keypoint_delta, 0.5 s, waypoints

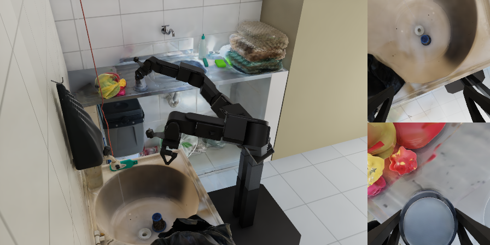R -304 1000 2020, -54 79 31, 48 -1 88, 68. L -60 866 1032, -15 99 2, 12 0 99, 99. Base. Camera 1097, 0 56 83, 100 0 0

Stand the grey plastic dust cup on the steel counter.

R505502504517498534477501462 L500500500500500500500500500 B500500500
